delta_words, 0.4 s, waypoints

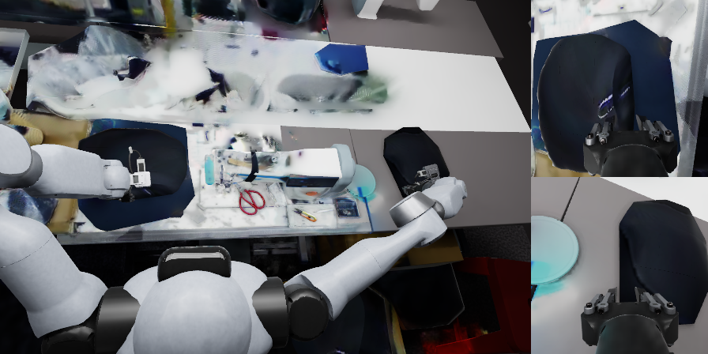R 799 1077 499, 17 88 44, 91 -31 26, 35. L -277 1055 398, -5 96 27, 17 27 -95, 42. Camera 1137, 16 90 41, 98 -18 0

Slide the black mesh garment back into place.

R right 6 down 36 away 7 tipaway 0 open 1 L right 0 tipaway 0 open 1
